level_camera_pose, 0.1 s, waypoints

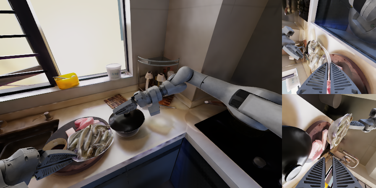R -123 393 431, -91 36 -22, -21 -84 -50, 21. L -254 420 221, 42 66 62, -40 75 -53, 6. Base. Camera 582, 0 55 83, 100 0 0
R469598358409536478479416450021 L437605305542566562460575447006 B500500500

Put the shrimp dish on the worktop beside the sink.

R499606381435576494461460417038 L414603295522566572477575438000
